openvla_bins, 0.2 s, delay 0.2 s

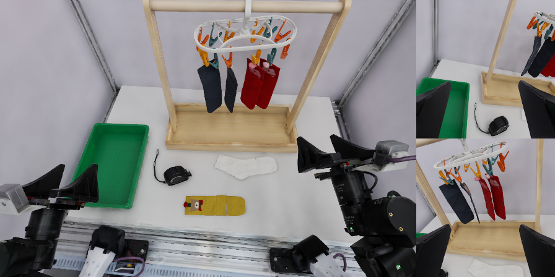R 252 3 526, -15 -93 34, 96 -5 28, 87. L -305 69 532, 6 -95 32, 96 -4 -29, 87. Camera 889, -1 -56 -83

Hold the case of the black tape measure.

128 128 128 128 128 128 255 137 122 141 119 120 143 255
